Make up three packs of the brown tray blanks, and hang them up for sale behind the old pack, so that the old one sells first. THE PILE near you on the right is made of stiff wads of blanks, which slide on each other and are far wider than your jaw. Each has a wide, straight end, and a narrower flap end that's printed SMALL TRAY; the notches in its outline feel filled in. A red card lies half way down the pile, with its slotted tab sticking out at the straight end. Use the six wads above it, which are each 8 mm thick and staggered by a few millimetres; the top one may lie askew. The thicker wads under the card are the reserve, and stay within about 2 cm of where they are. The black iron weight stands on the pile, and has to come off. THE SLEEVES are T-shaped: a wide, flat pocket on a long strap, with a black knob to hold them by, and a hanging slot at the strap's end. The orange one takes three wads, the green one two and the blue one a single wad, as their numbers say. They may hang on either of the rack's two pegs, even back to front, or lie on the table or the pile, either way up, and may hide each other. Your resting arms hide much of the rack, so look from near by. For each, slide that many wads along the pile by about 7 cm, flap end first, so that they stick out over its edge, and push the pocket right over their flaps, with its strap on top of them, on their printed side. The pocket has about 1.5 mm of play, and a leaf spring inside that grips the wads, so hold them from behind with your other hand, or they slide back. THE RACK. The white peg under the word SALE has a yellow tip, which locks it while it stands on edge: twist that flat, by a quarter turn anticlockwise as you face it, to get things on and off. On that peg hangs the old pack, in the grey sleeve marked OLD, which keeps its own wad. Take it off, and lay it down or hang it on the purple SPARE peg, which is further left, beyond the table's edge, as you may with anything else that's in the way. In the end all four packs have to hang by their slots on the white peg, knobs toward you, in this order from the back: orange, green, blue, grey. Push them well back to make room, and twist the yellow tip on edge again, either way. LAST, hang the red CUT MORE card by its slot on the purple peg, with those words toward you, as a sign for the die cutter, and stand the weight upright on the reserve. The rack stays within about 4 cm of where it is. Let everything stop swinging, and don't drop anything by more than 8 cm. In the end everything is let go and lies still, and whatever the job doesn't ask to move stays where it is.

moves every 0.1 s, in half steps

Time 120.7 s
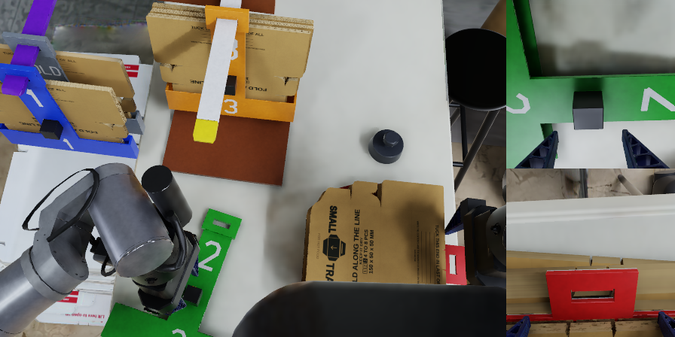C569 R576705288490600500491499400095e625607243 L471710276510599487531510595050e411649247

L504526497
L503528491e490488510
L503522491e487480517
L498516498
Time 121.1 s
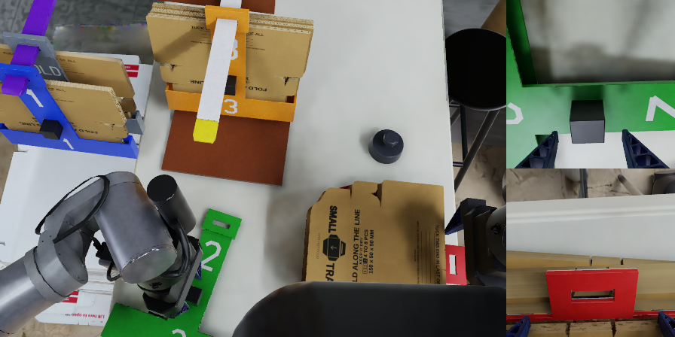C569 R576705288490600500491499400095e625607243 L472715275511599487531510595050e410647248

L500514498
L500514498
L501514496e494488513
L503514495e493486516
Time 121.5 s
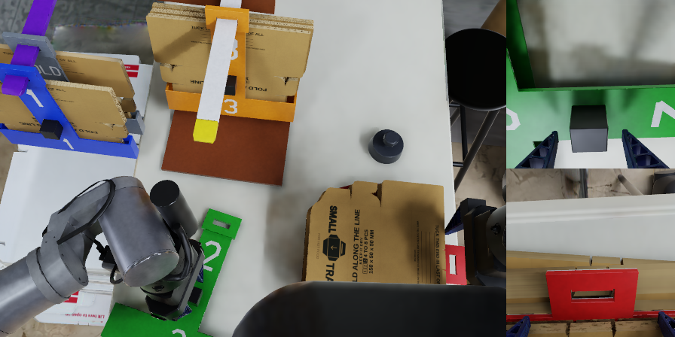C569 R576705288490600500491499400095e625607243 L472717275511598486531510595050e409646249

L498510500
L498506498
L498504500
hold
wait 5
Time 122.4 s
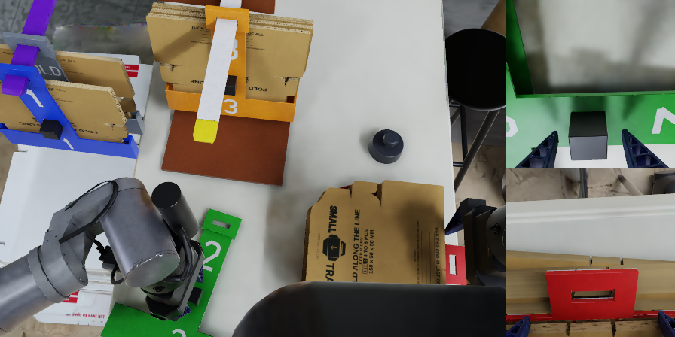C569 R576705288490600500491499400095e625607243 L472718275510599486531510595050e409645249

hold
L500500500498500500460
L500500500498500500460
L500498502500500502473
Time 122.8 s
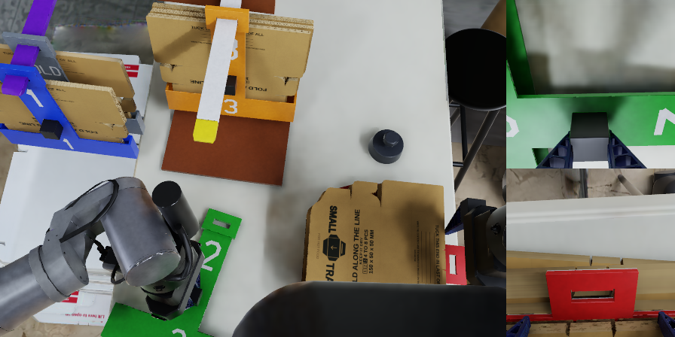C569 R576705288490600500491499400095e625607243 L472718275510598486531511595026e409645250

L500498502500500500484
L500498502500500500484
L500500500500500500484
L500476502
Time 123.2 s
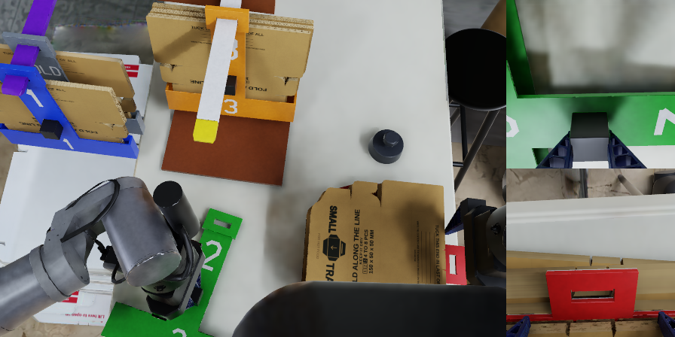C569 R576705288490600500491499400095e625607243 L472718274510598485531511595026e409645250

L500452502500502500490
L516438509505518495490
L531436513507530491490
L539438514506534489490e506462556
